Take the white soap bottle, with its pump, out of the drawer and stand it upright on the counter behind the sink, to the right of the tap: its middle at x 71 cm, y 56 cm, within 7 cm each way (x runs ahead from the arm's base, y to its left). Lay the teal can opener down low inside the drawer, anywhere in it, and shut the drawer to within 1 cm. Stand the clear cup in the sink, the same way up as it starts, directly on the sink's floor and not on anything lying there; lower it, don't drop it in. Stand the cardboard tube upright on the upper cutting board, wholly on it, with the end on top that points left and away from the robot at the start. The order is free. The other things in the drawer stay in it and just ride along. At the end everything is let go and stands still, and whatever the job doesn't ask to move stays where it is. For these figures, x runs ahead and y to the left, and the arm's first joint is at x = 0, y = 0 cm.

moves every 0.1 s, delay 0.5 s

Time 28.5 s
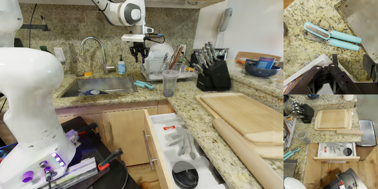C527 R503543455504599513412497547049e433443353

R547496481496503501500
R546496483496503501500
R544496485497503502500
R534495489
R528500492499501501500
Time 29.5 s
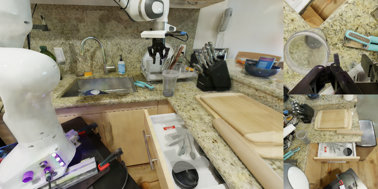C527 R530542439501600502417500556044e441448360

R515498494
R514497494
R512496495
R510496495
R509497496
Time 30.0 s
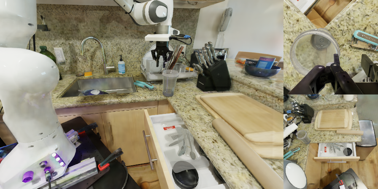C527 R534547438501600499418501557044e443451364

R508495496
R507494497
R507492497
R508492497
R508492497
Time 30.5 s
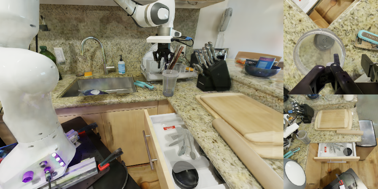C527 R536549437500600498418501558044e444452365

R507492497
R507493497
R504495498
R501497499
R499498499
R498499500
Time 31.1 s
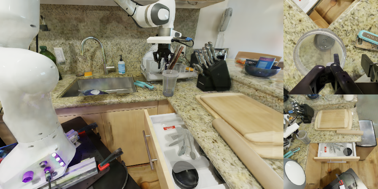C527 R537549437500600499418501557044e445452366

R498499500
R498499500
R498499500
R498499500
R498499500
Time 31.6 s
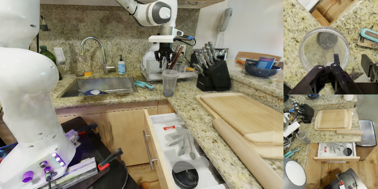C527 R538547437501600500418501557044e445452365

R498499500
R498499500
R498500500
R498501499
R498501499
R498501499
R498512500500501501492
R499523500500501501492
R500526501500501500494
R504525502
R506520503
R507515503
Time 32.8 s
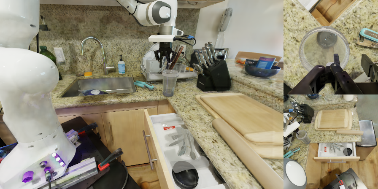C527 R538547437501600500418500557042e445452365

R507510503
R507508503
R507506504500500499464
R507506504500500499464
R507506504500500499466
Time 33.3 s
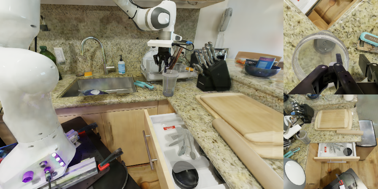C527 R536554436499600500418500558036e445453366

R507506504500500499477
R507506503500500499487
R506505503500500500495
R506504502500500500495
R505504501500500500495
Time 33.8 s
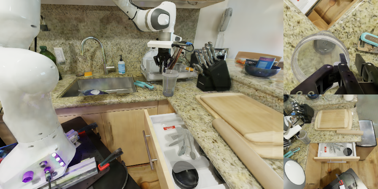C527 R536554436499600500418500558014e445453366

R504504501
R502504500
R501504499
R500504499
R500491498
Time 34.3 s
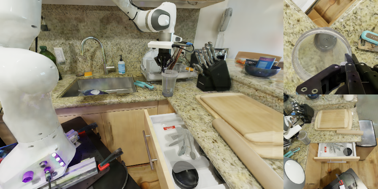C527 R538554437500600501418500558005e445454367

R500478498
R500474498
R498470498
R497473497
R496478495
R495481494
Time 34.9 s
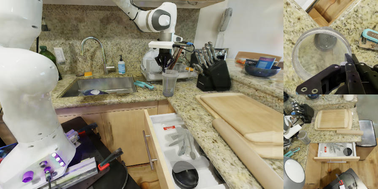C527 R538554437500600501418500558005e446454367

R495483493
R495483493
R495483493
R496484494
R496487495
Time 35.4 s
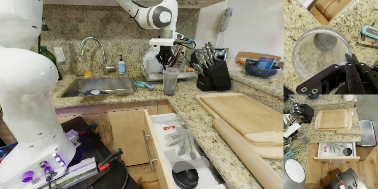C527 R539551438500600501418500557005e446454367

R497492496
R498498497
R499502498
R499504499
R499505499
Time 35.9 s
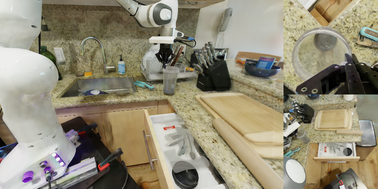C527 R539547437500600500418500557005e446453366

R499504500
R499503501
R500502502
R500501502
R501500502
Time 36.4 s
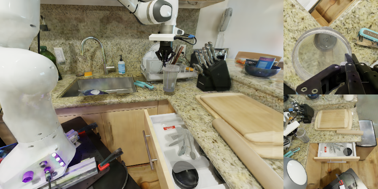C527 R538546437500600500418500558005e446452365

R501500502
R502500501
R502500501
R502500500
hold
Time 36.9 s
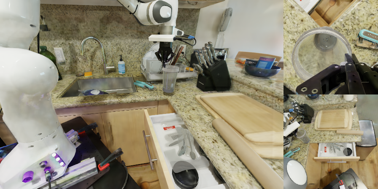C527 R538547436499600500418499558005e445452365

hold
hold
hold
hold
R492491504
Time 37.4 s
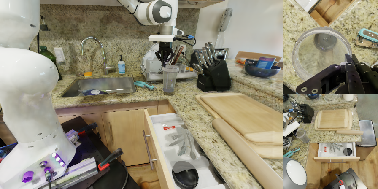C527 R538547437500600500418500558005e445452365

R484481507
R469470513
R456461516
R448464516
R446471513
R451480509500500503495
R452489508499500503495
R451494509499500503495
R453496509499500503495
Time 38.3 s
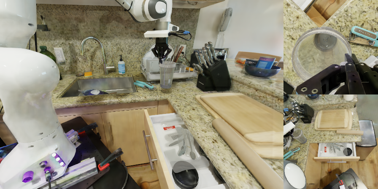C527 R530539443502600500418502558005e441450363

R452497511
R452496511
R455496511
R454495511
R453495512
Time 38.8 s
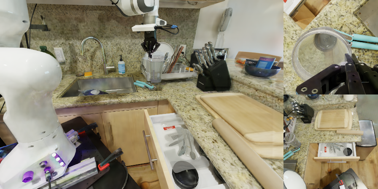C527 R513534449502600500418501558005e436446359

R456495512
R456496513
R456497514
R459498513
R458501513
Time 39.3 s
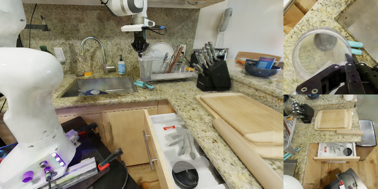C527 R497535455500600500418501558005e432445357

R457503514
R460504513
R460508513
R460512513
R464514512
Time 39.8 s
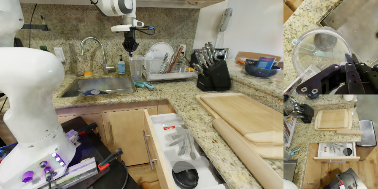C527 R481535462500600499418500557005e429444356

R470524511
R476533510
R483537508
R490543506
R494546504
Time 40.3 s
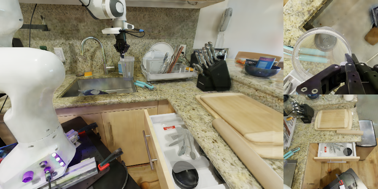C527 R465539467500600500418500557005e426444357

R496543503
R496545503
R496546504
R496543504500501503495
R497545504500500503495
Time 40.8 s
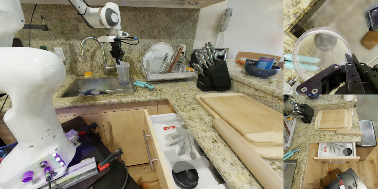C527 R459552469501600500418501557005e425446361

R497547504501500503495
R498545504501500503495
R498543503501499504495
R499538503500499504495
R499532504501499504495
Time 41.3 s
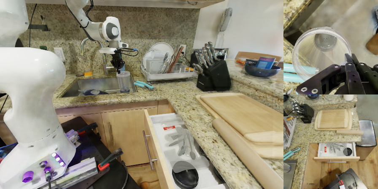C527 R459569469503600499418503558005e424450368

R499526504501499504495
R499521504501499504495
R498517503501499504495
R498514503501499504495
R498513503501498504495
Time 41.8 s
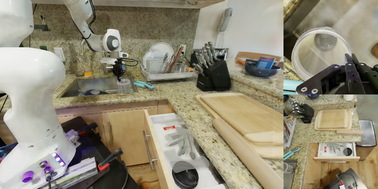C527 R459584469503600499419503558005e424454374

R498512503501498504495
R499513503501499504495
R499513503501499504495
R498511503500499504495
R498508503500499504495
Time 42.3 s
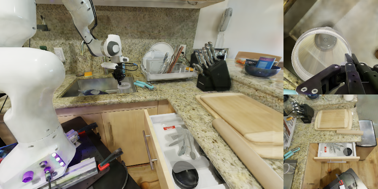C527 R459590469503600499419503558005e425457378

R498505504501499504495
R498504505501499504495
R499503505501499504495
R500503504
R501502504
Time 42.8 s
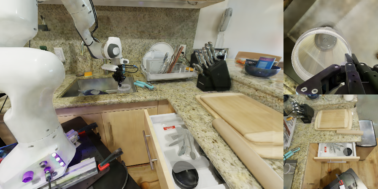C527 R459593469503600499419503558005e425458379

R500502503
R499503501
R498503500
R499502499
R499502498
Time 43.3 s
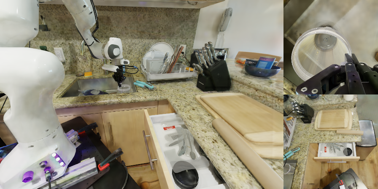C527 R459593470500600500418500558005e426458379

R499502498
R499502498
R499502498
R499502498
R499502498
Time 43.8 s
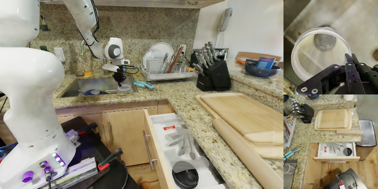C527 R458593471499600500418499557005e426459380

R500502498499500500531
R500501498499500500531
R500500498500500500530
R500496501501500499520
R500479503502500499511
R501464504
R502441503502499499500
R503421500501497499500
R513420495500489497500
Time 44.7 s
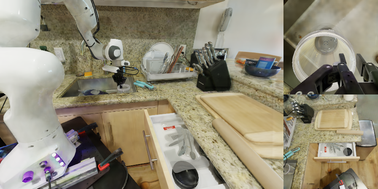C527 R458596469499600498418500557034e426459380

R521428491499482495500
R527451488498477494508
R531471487498475493508
R533484488497473493511
R534489488497472493500
